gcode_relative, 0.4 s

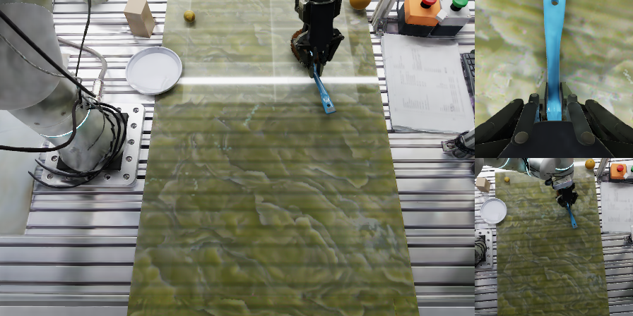R 558 197 25, 10 -39 -91, -97 -25 0, 15. Camera 362 -314 721, -1 36 -93, 100 1 -1

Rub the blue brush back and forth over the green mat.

G91 G1 X-25.5 Y-0.2 Z-1.5 A0.0 B0.0 C0.0 S0.0
